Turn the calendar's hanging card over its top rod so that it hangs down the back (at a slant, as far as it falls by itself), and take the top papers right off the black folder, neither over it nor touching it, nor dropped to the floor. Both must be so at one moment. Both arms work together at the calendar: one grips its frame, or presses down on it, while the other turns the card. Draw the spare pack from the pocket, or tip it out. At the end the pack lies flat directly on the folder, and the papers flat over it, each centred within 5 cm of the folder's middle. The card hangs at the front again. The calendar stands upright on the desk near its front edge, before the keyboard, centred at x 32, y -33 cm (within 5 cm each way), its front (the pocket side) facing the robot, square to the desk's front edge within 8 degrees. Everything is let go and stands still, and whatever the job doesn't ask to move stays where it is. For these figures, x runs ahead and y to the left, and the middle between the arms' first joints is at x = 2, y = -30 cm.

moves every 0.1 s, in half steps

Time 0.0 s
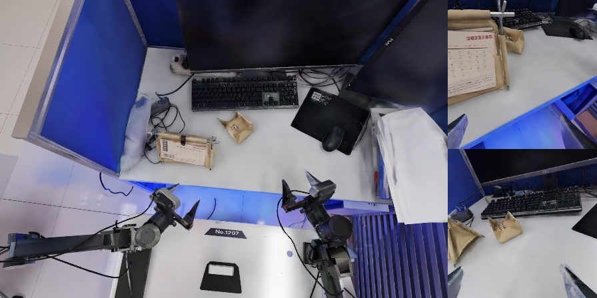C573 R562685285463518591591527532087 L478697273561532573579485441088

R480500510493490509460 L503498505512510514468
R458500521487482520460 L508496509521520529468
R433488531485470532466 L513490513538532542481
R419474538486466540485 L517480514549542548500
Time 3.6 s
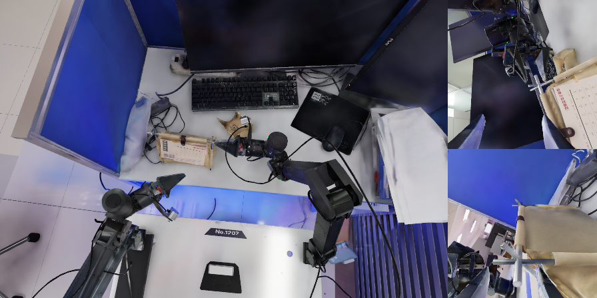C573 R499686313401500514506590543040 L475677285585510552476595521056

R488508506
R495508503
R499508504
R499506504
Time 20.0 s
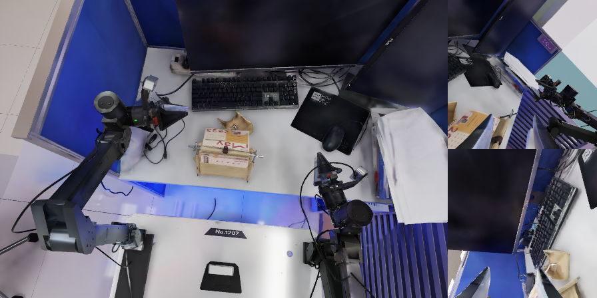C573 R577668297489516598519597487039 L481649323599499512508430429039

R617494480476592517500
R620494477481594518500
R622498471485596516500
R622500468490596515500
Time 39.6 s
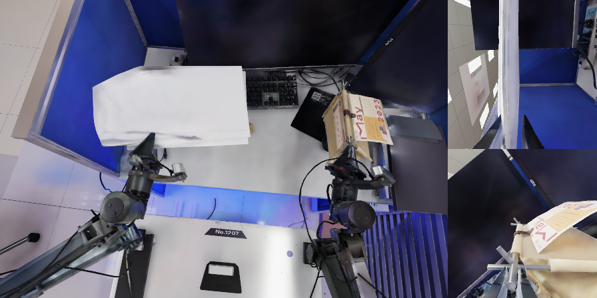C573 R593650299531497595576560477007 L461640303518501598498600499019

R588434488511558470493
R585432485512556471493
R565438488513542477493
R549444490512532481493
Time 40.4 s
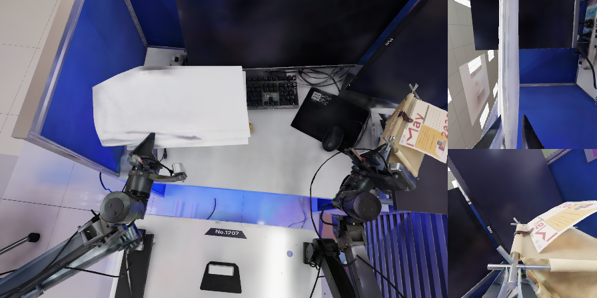C573 R610643297564487576572545447007 L461640303518501598498600499019

R496474499510496500493
R496474499510496500493
R497480500508496499493
R497488500
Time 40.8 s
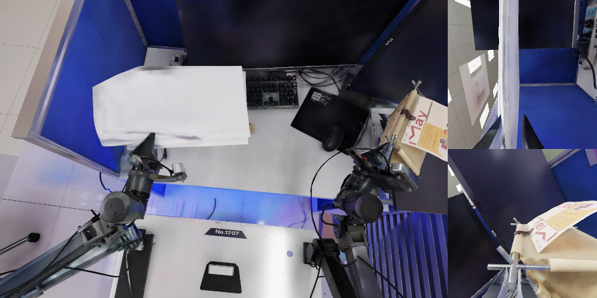C573 R610640297563484576573546450007 L461640303518501598498600499019

R497494500
hold
hold
R516508502488512493493
R532518505473522486493
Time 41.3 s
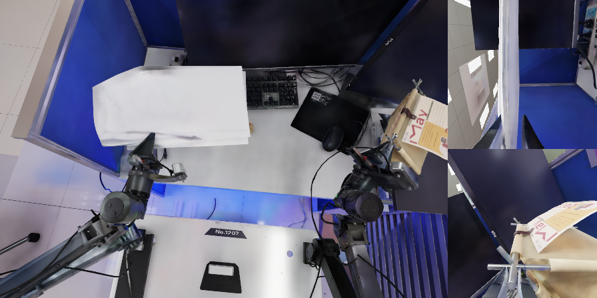C573 R611640297564485575573543446007 L461640303518501598498600499019

R555530505457536477493
R566540503447542471493
R569542503443544468493
R569536503443546468493
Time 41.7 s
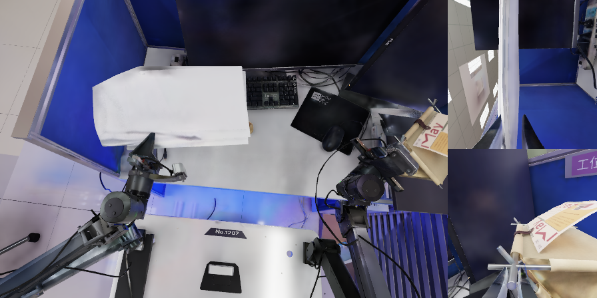C573 R623648300579494561561509421007 L461640303518501598498600499019

R567532502445546467493
R567532499445546467493
R566534501442544467493
R563534501441544469493
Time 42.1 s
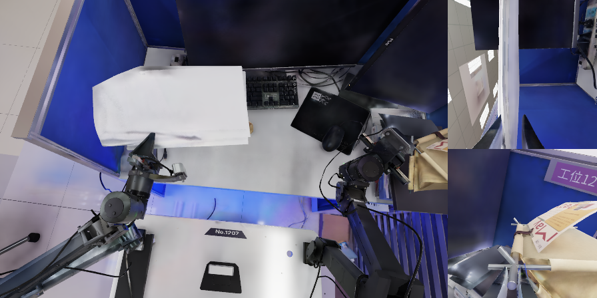C573 R635655302592494539535468412007 L461640303518501598498600499019

R553542504438536472493
R545548505436530475493
R533556510434522481493
R523564513433516485493
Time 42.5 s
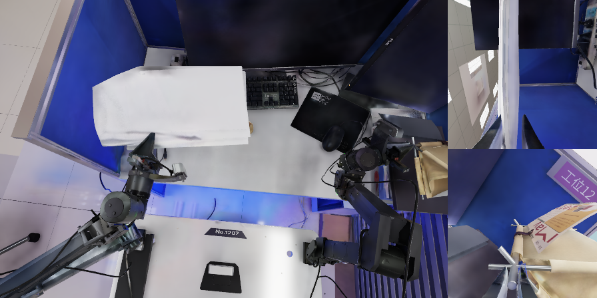C573 R643666305596493526515432428007 L461640303518501598498600499019

R516570515432510490493
R513574515432508493493
R510566510432508493493
R506558505435506492493
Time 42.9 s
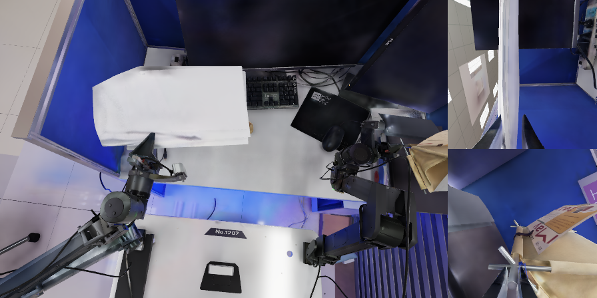C573 R645678309597498526509408461007 L461640303518501598498600499019

R504544498439506490493
R503538492441504492493
R502532491442504490493
R502534491442504490493
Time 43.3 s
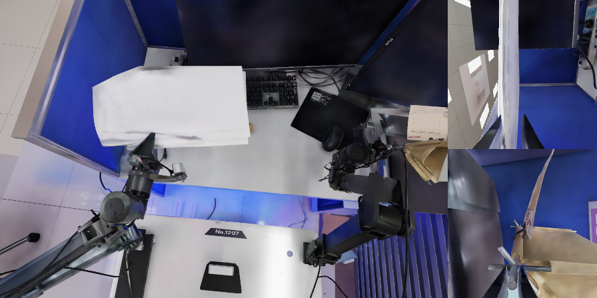C573 R645684309597500525502400494007 L461640303518501598498600499019

R500532490441504492493
R499526489439504493493
R499520489441504494493
R500516490442506496493
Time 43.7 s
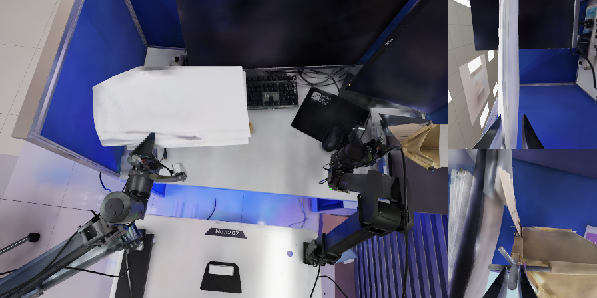C573 R645688309597504525497404527007 L461640303518501598498600499019

R500510490444506497493
R501506488447508496493
R501508486450508496493
R500508484451508497493
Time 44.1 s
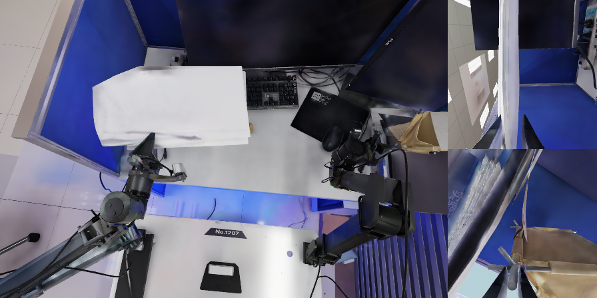C573 R646689310597508522495416554007 L461640303518501598498600499019

R500506484460508496493
R500504484467508497493
R500504484480506500493
R501504486487506500493
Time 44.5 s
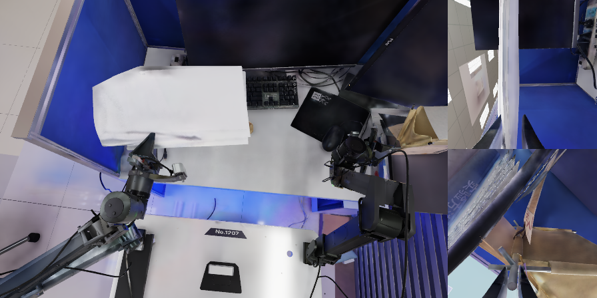C573 R646689309597510521494425566007 L461640303518501598498600499019

R501504486493506499493
R500504487496506499493
R500504487496506499493
R501504486496506499493
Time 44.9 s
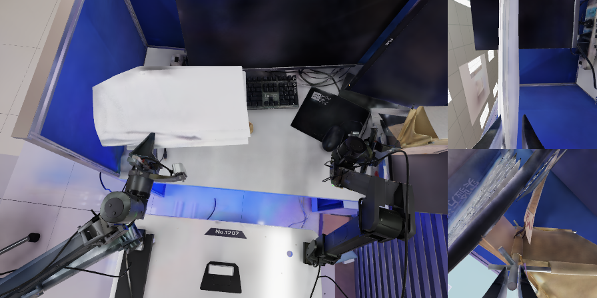C573 R646689309598510520494426567007 L461640303518501598498600499019

R501504488497506500493
R500504490
R499504494
hold
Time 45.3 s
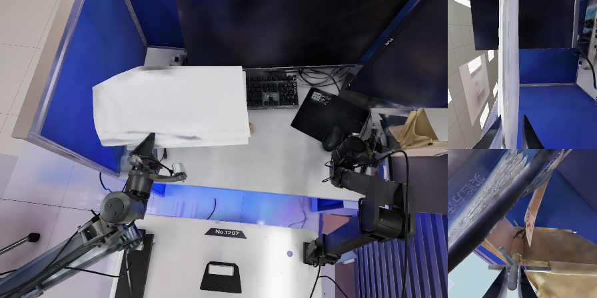C573 R646689308598510518495427568007 L461640303518501598498600499019

hold
hold
hold
hold
R500498500514498501493
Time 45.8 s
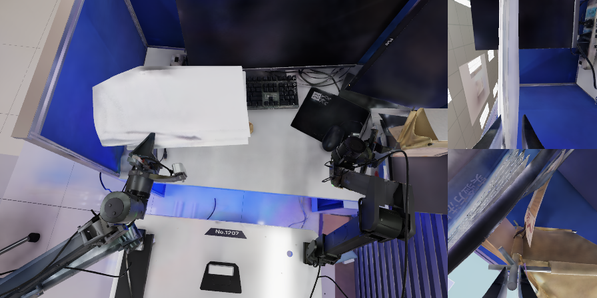C573 R646689308598510517496426567007 L461640303518501598498600499019

R500498500529498502493
R499496504548498504493
R499496507559496506493
R499498507563496507493
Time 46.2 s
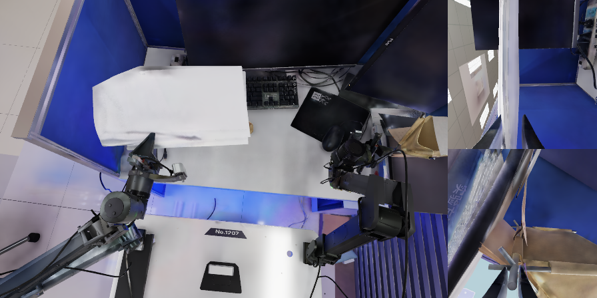C573 R645689307598508520498410544007 L461640303518501598498600499019

R499496507563496507493
R499496507563494507493
R499496507563494507493
R500494503559494506493
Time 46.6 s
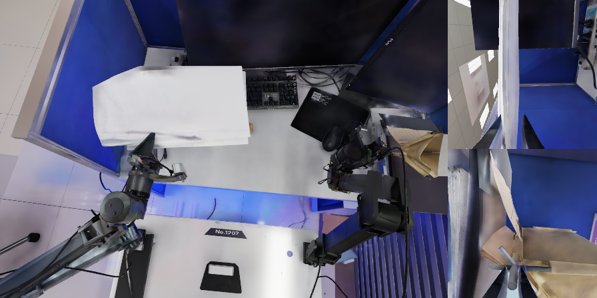C573 R645688307597503522502400507007 L461640303518501598498600499019

R500492497556496506493
R498488483549496505493
R497484472546496506493
R498478468535496504493
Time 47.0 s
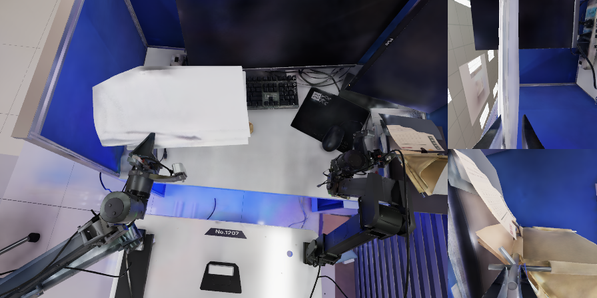C573 R645686302598501522506403478007 L461640303518501598498600499019

R496474469526496503493
R496478479516496502493
R497484485509496502493
R498496496
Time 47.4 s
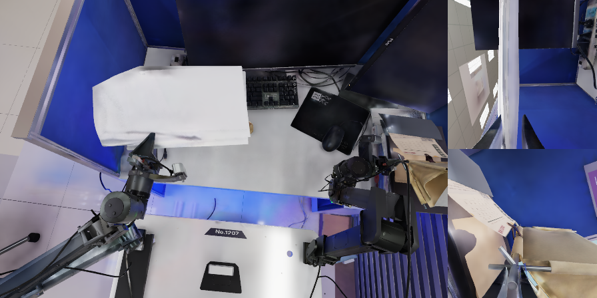C573 R644682297598500521507406467007 L461640303518501598498600499019

hold
R499502507
R499502507
R499502507
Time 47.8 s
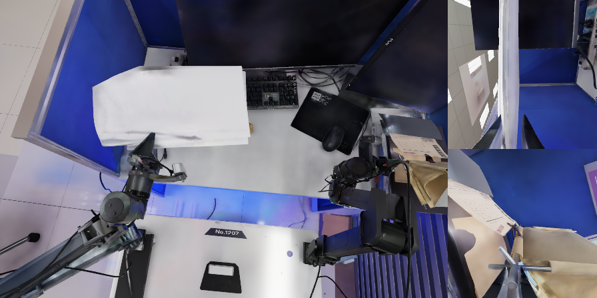C573 R644682297597500522507406467007 L461640303518501598498600499019

R498500506
R500500503
hold
hold
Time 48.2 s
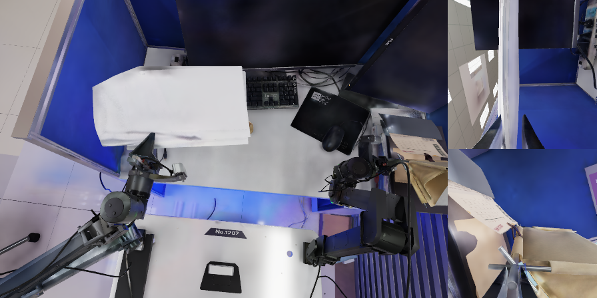C573 R644682298597500523508406468007 L461640303518501598498600499019

hold
hold
R499472502506498499493
R498442503511498499493
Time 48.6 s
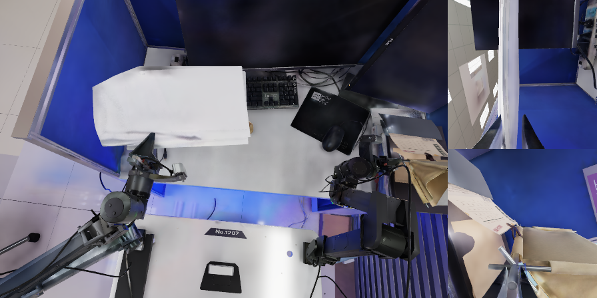C573 R644679297597499524508406466007 L461640303518501598498600499019

R498410503520498498493
R496398505521496499493
R491394505526492503493
R484398508529488505493
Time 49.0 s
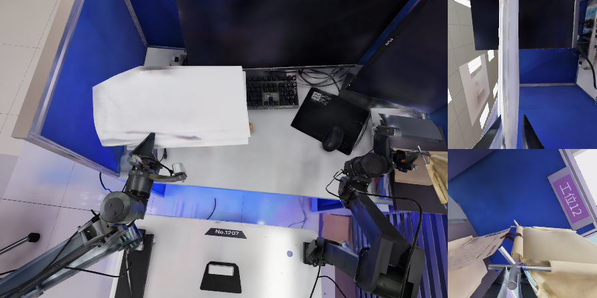C573 R643659297597494526508413451007 L461640303518501598498600499019

R462424506542474518493
R442450506553460526493
R431474507560452534493
R428484507560450537493
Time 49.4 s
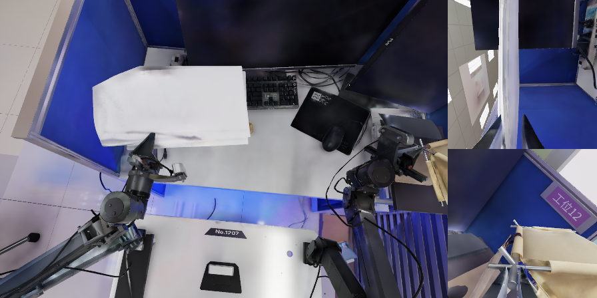C573 R633648297589496546534437430007 L461640303518501598498600499019

R427490506559450538493
R427488506560450540493
R422488505558448543493
R418488507557446544493
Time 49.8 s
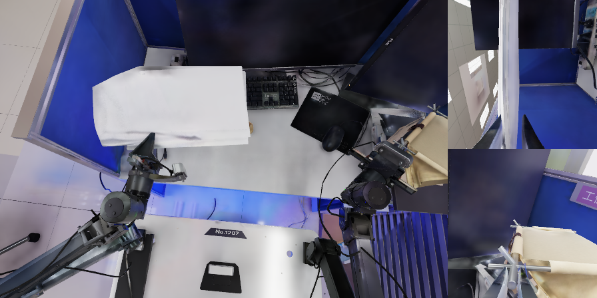C573 R619646297570494571568477431007 L461640303518501598498600499019

R413494508549444548493
R408498507543442552493
R403506507534440554493
R401514509525438555493
